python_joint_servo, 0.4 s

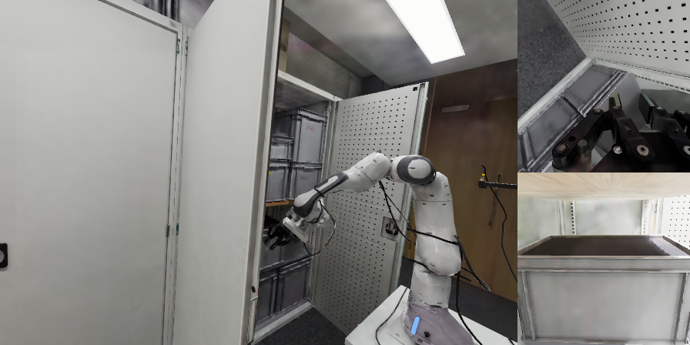R joints 18 10 22 -129 54 172 21, 520 391 428, 34 49 -80, 45 66 60, 31. Camera -156 972 854, 81 -58 -8, -57 -82 9
arm.servo_j([0.318, 0.174, 0.382, -2.258, 0.941, 3.000, 0.366])
arm.gripper.move(0.031)

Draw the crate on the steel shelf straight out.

arm.servo_j([0.310, 0.273, 0.173, -2.169, 0.767, 3.055, 0.653])
arm.gripper.move(0.043)
